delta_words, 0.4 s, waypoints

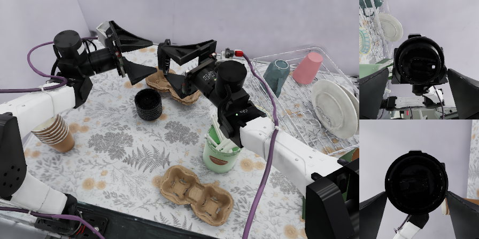R -27 451 446, -60 1 80, 0 100 -1, 89. L -80 454 470, 92 -2 40, -2 -100 0, 91. Camera 750, 0 85 52, 100 0 0

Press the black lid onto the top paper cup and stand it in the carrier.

R close 3 L right 18 up 1 ccw 1 open 1
